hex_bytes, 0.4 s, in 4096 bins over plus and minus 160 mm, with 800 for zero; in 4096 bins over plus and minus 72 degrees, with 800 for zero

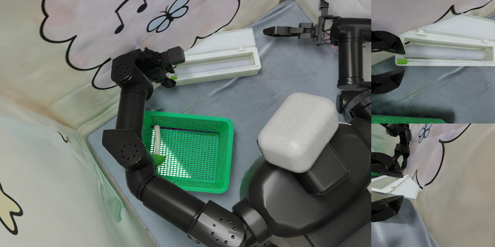R 301 1322 580, -97 22 10, 23 94 26, 38. L -42 1343 413, 42 91 6, 15 0 -99, 34. Camera 1434, 0 98 18, 100 0 0

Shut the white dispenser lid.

7AD9589C77F980A9AA95A86780C70C8017FC7F4824
